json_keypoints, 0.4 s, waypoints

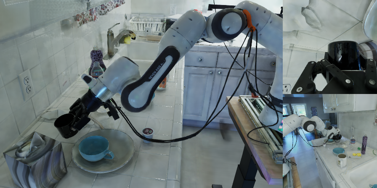R 869 206 69, 69 32 -65, -43 90 0, 73. Camera 547 872 583, 6 -88 -48, -100 -7 0
{"arm": {"points": [786.0, 167.6, 146.9, 888.5, 164.0, 69.1, 848.8, 248.4, 68.9]}}

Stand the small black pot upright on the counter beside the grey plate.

{"arm": {"points": [807.6, 170.7, 123.0, 905.4, 186.6, 50.3, 883.1, 234.5, 50.1]}}
